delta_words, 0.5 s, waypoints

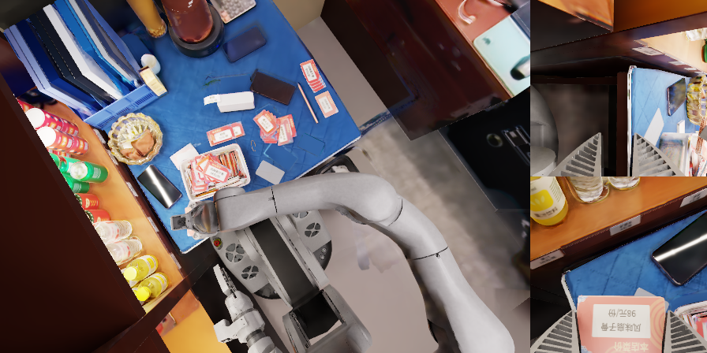R -226 959 -55, -40 91 -8, -14 3 99, 87. L -150 1021 -228, -50 59 63, -34 -81 49, 29. Camera 1080, 0 100 9, 100 0 0

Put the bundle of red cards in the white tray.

R right 35 up 19 away 144 tipnear 1 tipleft 5 close 3 L tipaway 0 open 2
